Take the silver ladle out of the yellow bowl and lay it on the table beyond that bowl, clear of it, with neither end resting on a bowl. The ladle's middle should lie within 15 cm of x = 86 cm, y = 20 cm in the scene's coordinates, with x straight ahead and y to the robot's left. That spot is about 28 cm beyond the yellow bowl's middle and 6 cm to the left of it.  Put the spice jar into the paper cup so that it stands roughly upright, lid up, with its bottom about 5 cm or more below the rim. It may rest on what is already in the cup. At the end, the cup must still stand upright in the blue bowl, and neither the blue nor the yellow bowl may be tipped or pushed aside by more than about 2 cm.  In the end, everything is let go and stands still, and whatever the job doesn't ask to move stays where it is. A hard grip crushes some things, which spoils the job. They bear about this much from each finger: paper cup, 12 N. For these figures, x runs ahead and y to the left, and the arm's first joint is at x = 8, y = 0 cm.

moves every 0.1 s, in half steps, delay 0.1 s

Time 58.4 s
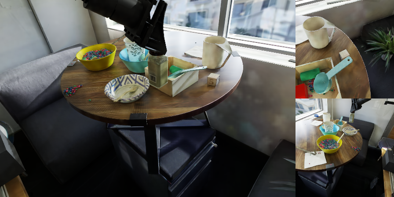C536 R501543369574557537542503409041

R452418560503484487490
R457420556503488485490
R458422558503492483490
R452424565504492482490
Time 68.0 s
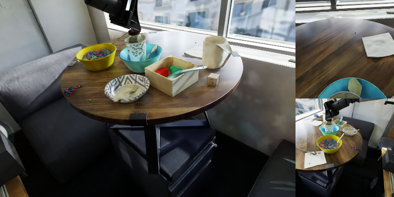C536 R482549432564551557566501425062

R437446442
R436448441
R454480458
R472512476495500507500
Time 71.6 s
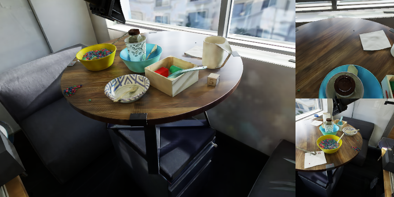C536 R471538422564552557566501425062

done
